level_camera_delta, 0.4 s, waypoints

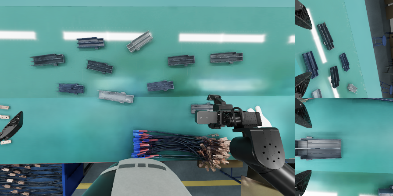R 308 681 -91, 0 100 0, -1 0 100, 92. L -471 501 -48, 29 60 75, 93 2 -38, 92. Camera 725, 2 100 -5, 100 -2 0

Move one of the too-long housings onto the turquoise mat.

R558475622492498505499
